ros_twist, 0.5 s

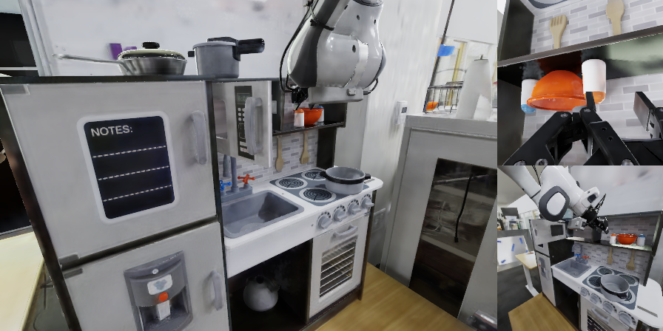R 716 -238 283, 73 -30 -62, 39 92 0, 44. Camera 157 332 342, 80 -51 -30, -55 -84 -4

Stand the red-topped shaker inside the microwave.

twist: {linear: {x: 0.011, y: -0.019, z: -0.010}, angular: {x: -0.04, y: -0.10, z: -0.11}}
gripper: {position: 0.044}
